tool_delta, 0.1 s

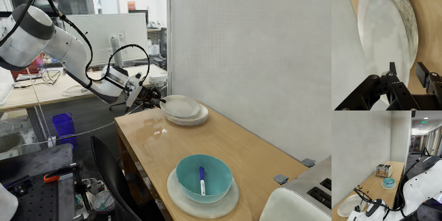R -26 452 963, 84 54 -1, -53 84 11, 38. Camera 514, -1 46 89, 100 1 0

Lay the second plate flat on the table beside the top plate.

R500500500500500500496
